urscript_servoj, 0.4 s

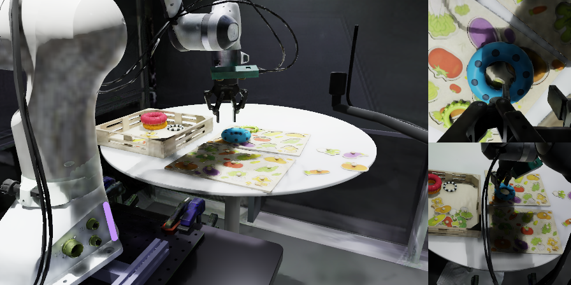R joints 0 34 -1 -107 -1 141 -32, 643 -12 76, 1 -1 -100, -54 84 -1, 49. Camera -346 -408 371, 86 38 -33, 40 -92 0
servoj([-0.0009, 0.5944, -0.0226, -1.8726, -0.0215, 2.4541, -0.5501])
rq_move(114)

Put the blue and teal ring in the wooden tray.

servoj([-0.0049, 0.6445, -0.0149, -1.8097, -0.0086, 2.4253, -0.5459])
rq_move(113)
